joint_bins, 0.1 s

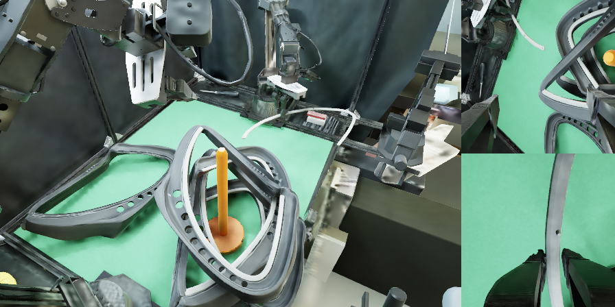R joints 32 -32 42 0 71 -116, -112 -273 161, -7 10 -99, -85 51 11, 11. L joints -18 -25 -18 3 84 53, -80 172 499, -19 -73 -66, -39 67 -63, 67. Camera -335 523 723, 34 -65 -68, -89 -47 1

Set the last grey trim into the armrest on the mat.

125 124 127 128 128 129 0 130 128 131 129 120 130 230
